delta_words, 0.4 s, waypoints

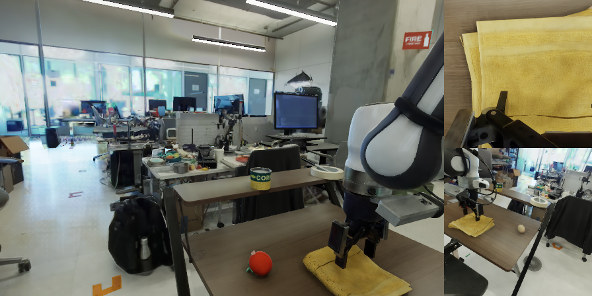R 306 333 458, 0 100 0, -92 0 -40, 89. Camera 379, 0 18 98, 100 -3 0

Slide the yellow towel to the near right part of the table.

R left 2 down 11 away 3 tipaway 0
